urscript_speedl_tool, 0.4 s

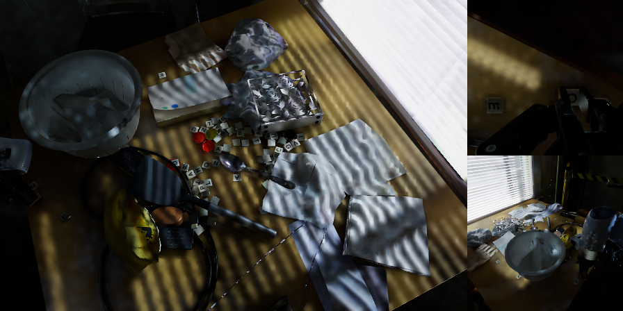R -481 749 286, -1 100 -1, -79 0 62, 18. Camera 768, -3 89 46, 100 3 0

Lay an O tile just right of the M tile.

speedl(in_tool([0.001, 0.000, 0.000, 0.01, 0.01, 0.00]), a=5)
rq_move(255)
